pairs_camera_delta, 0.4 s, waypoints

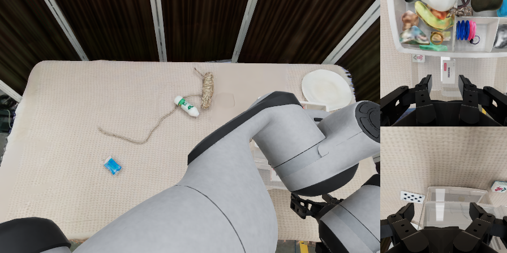R 348 203 681, -2 -20 98, -100 -1 -2, 85. L 258 104 639, -3 34 94, 100 10 -1, 43. Camera 853, 2 -37 -93

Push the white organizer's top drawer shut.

R: position x=+2 y=-17 z=+8 rotation rx=-0.2 ry=+0.0 rz=-0.1 grip=+1 | L: position x=-59 y=-27 z=-30 rotation rx=-1.8 ry=+0.5 rz=+0.5 grip=-1
